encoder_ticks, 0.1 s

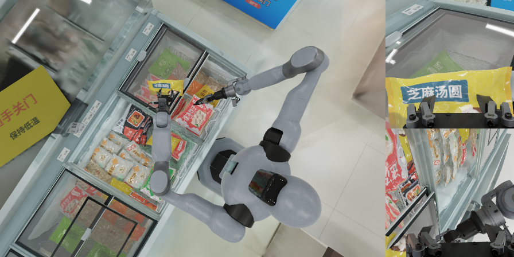R joints 78 19 -162 115 -35 -6 35, 429 -223 503, 65 70 -31, -5 44 90, 79. L joints -16 -83 76 -58 -81 15 4, 649 -225 408, 40 -68 -61, -87 -49 -3, 66. Camera 320 21 1627, 4 -9 -99, -85 -52 2
2940,2264,204,3352,1646,1982,2450,79,1868,1104,2918,1383,1124,2218,2089,66

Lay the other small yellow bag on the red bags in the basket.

2940,2264,204,3352,1646,1982,2450,80,1879,1097,2903,1400,1139,2226,2096,66
